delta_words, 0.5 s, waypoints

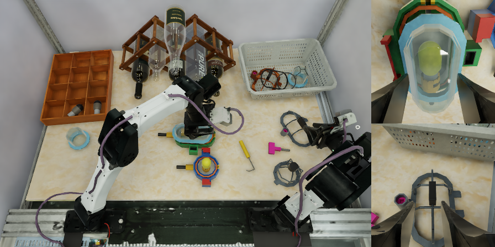R 410 860 457, -36 17 92, 93 8 35, 34. L -3 884 464, 23 97 -4, -6 -3 -100, 63. Camera 957, -3 87 48, 100 4 0

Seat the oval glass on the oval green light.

R right 0 tipaway 0 close 1 L right 5 up 7 away 4 tipaway 1 cw 1 tipright 1 close 41
